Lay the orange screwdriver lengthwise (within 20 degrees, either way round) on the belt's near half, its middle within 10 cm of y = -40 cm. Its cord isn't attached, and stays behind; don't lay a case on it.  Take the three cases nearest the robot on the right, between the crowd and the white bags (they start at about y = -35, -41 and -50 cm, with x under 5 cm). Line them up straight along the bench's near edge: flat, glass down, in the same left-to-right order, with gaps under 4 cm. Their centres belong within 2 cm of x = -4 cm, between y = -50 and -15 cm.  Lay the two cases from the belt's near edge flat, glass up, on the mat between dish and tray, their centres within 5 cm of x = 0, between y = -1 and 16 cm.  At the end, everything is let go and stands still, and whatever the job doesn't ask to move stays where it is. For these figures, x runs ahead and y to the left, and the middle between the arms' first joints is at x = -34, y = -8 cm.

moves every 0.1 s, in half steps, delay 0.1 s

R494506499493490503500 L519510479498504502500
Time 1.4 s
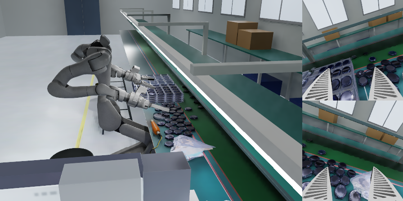C520 R525660644593536512524467409119e361621647 L507655774593534514504529404119e360599806

R488514498487478508500 L539522457495508503500
R482518499480468511490 L562526438495512503490
R480520499476462511490 L575528428493514503490
R476522500472456512487 L584524425494514501489
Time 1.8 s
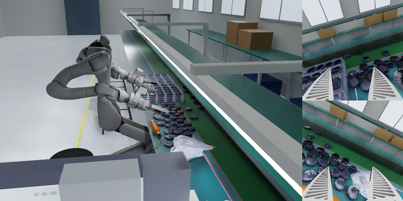C520 R522663642587544522541459418111e363624638 L514662763592538507497524403111e370609809

R474526500470452514493 L587522430496514501495
R475526502469452516488 L591520428496514501490
R476526500469452516492 L596520427496514501493
R476526499469452516488 L600520426494514501489
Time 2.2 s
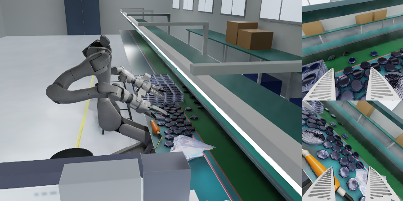C520 R516669641572559537568451446095e370628618 L528671746590543494486518403097e391626811

R474528498469450516492 L602522422492514501493
R474528500469450516488 L601526416490516503490
R474528498470450514492 L599528415490516503494
R476524497472452514488e576444396 L595528417492514503489
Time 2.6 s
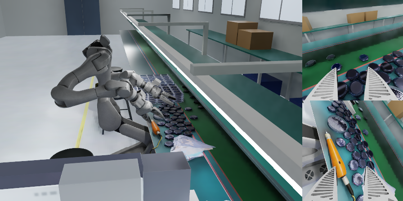C520 R510675639550575543586452483079e383627596 L545679728587545481474511404083e412640805

R479522495472456514492e577430402 L592528423492514503493
R474526498476462513493 L580520435493512503493
R476522500480468511500 L568514447494508501500
R488512500489484506500e531462468 L539504469
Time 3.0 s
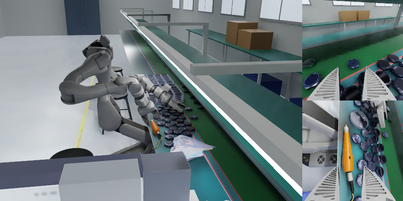C520 R506680638532586540590460516068e396618581 L560686713583547471465504407071e428645798

R498504500496494501500e511472481 L517496492
R494506501 L504496499
L504498501
hold
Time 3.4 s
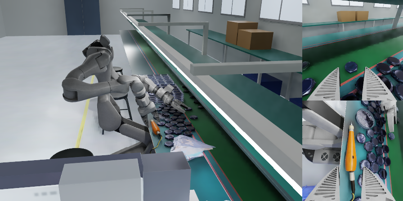C520 R505681638528588538590462521067e400614577 L563687711583547469464503407070e432646796

hold
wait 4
R504516511 L517514494
R509532524 L534528489
R514546528498502500495 L548536487
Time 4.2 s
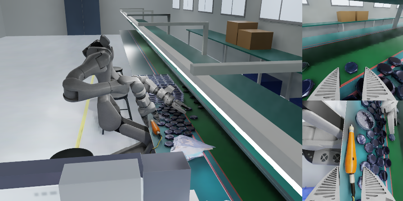C520 R506683640528588539590462521067e401614577 L566689710583547469463503407070e434646795

R518552529498504500495 L557540486
R519544523e532494489 L548534487
R520536515 L538526489
R513528508 L527514492
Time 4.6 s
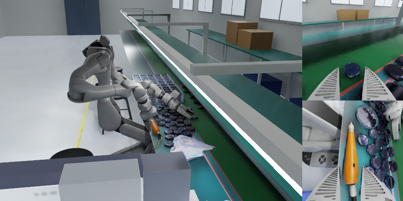C520 R508692646528588539590462520062e406613575 L575696707583547469464503407070e441647790

R512518504 L521506493
R508508499498500498460 L511500496500500500460
R507502497498500498460 L505500497500500500460
R503500496500500500460 L500500498500500500460
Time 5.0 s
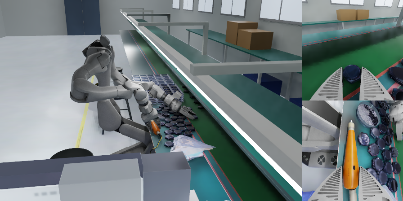C520 R509695648528588538590462520046e409613575 L578698706583547469464503407051e444648788

R503500496500500500460 L500500500500500500460
R503502496500500500460 L500500500500500500460
R504484501 L492480503
R506466501 L485460506
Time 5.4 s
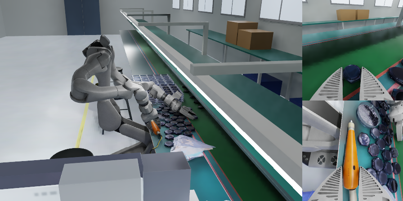C520 R509695647528588538590462521046e409613574 L578697706583546469464503407051e444647788

R507456505 L481452507
R505456507 L477458507
R503474505 L483476506
R502490500 L490496503
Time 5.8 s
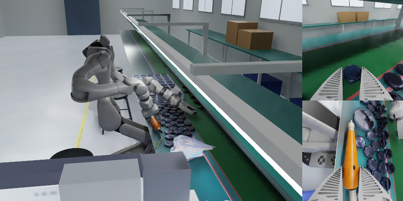C520 R510688648528588538590462521046e411613574 L576687707583546469464504407051e442647790

L493506503
L496504501
L496504501
hold
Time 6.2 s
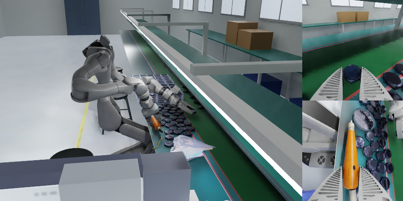C520 R510688648528588538590462520046e411613574 L575687707583546469464503407051e442647791

hold
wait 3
R524492500498500498490 L481496507
R547484497 L464494513
R576482493501500494490 L445496516
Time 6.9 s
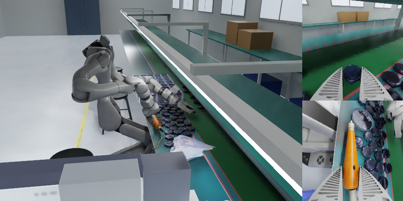C520 R513686648529588538590462520046e413613574 L573687708583546469464503407051e439647792

R595484490501500490490 L437498519
R613490486502500486490 L422500523502498502490
R623494486502500484490 L413502526502496502490
R630494483503500482490 L408506523500494502490
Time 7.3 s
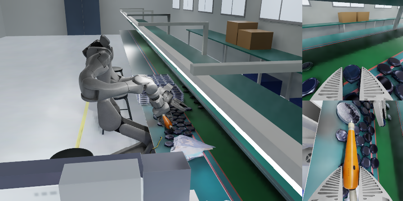C520 R532684645535585539588456519046e426612573 L560684713584546471465504406051e428646797

R630494483503500482490 L405510525500494502490
R615494485500500484490 L405510525498492502490
R601492486500500486490e558494504 L407510527500490500490
R584494490500500488490e550498505 L407510527500490500490
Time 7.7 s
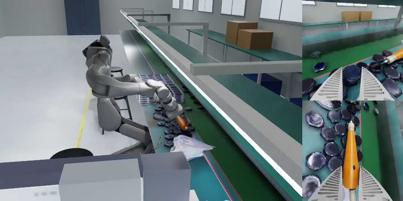C520 R553686642542581540584448517046e439608572 L543685719585547475470503405051e411644801

R594474492502500484490 L407508527500492502490
R578478493502500486490 L407508527500492502490
R558492492499498492490 L405508527500490500490
R557484498501500490490e527526510 L407514525500490500490
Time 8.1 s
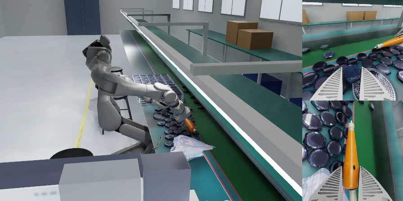C520 R565689640546579541581444516046e447607573 L525686725586547481477503403051e395637805

R573464499500500486490e524544516 L412518523500492502490
R563482501501500490490 L422522521
R562492503503500492490 L429526518500496500490
R564496503503500492490e526574540 L443532516
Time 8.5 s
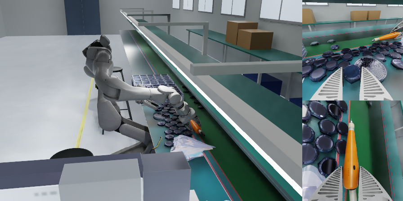C520 R575689639549577541579441517046e451615576 L510689730587546486482504402051e384628807

R560504505501500492490e528574544 L452538513500498502490
R549518511 L468532510
R539528512 L479528505
R529518506 L488520500
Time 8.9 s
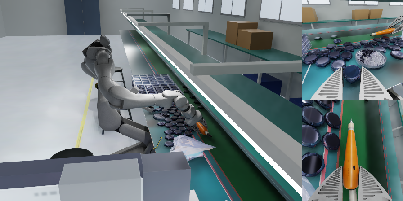C520 R585692640552575541577438516046e456626583 L502695733587547487484503401051e379623808

R520510503 L494516499
R512504502500500500515 L498508498500500500515
R508500501500500500515 L500502498500500498515
R506498499500500500515 L500500498500500498515
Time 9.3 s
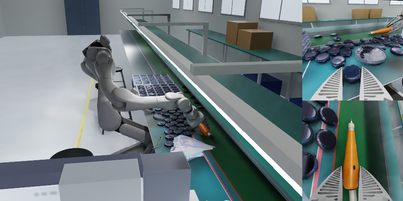C520 R588694641552575541577438515051e459629586 L500697733587547487484503401056e379623808

R500504498500500500505
R498506500
R496506499
R496506499
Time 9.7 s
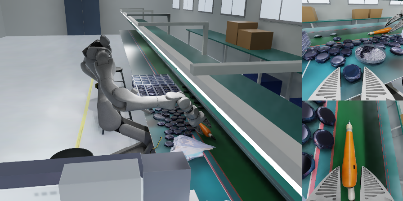C520 R589693641552574541577438515059e460629587 L500698733587547487484504401065e378624807

R498506498
hold
hold
hold
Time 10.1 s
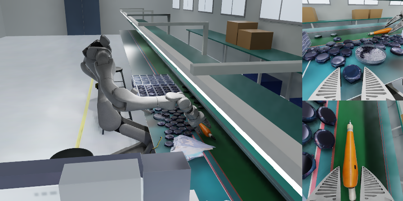C520 R589693641552574542577438515059e459629586 L500697733587547487484504401065e378624807

hold
R487486492 L502486500
R476472486502502500500 L502472502
R460472486508510501500 L512464504
R447484486512516502500 L519468507
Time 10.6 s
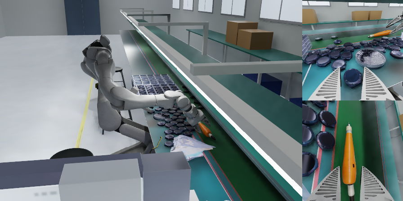C520 R587688639554573542576436513059e456627584 L502693733588546487484504401065e379623808

R428502492518524503500e410506481 L541466512
R418514496521528505500e395530497 L558466517
R400536508529534508500 L578472519
R399532512533540507500 L590478519
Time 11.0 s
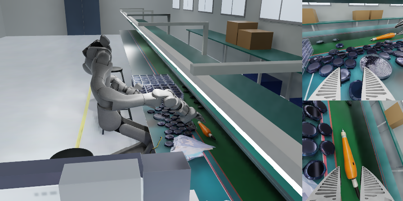C520 R577682637563566541575434491059e439628581 L511688736587547487484503401065e383623810

R391530514542548506500 L599484525
R387524516548554505500 L603492527
R380520517552558504500 L603496527
R379516515554562504500 L603496527
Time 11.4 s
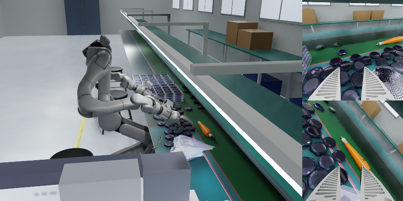C520 R558684640576554535564443449059e410637591 L529686740587547487484503401065e393631809

R377516514556564504500 L601498527
R379512511556564502500 L601496527
R383508509552562502500 L594496524500500500505
R388508506550562501500 L584496520500500500505
